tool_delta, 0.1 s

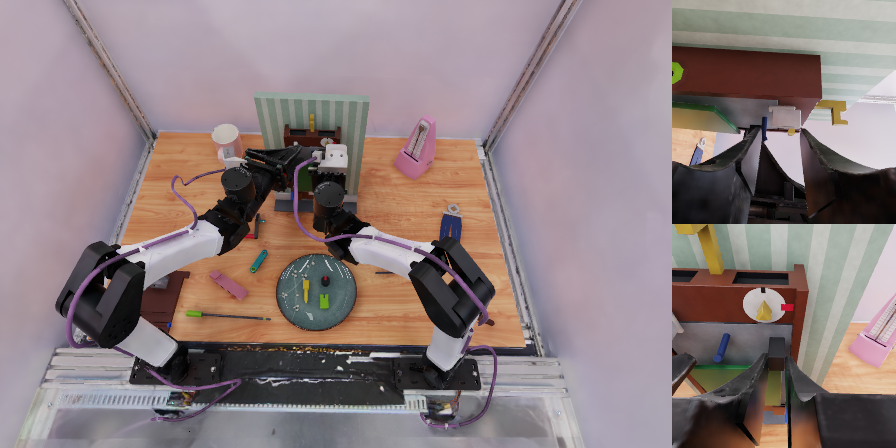R 2 662 558, 3 -5 100, 100 -1 -3, 14. L -79 629 552, 38 2 93, -3 -100 3, 36. Camera 917, 2 86 50, 100 -2 0

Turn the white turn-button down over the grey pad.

R499499503502499501486 L501503485499501500499
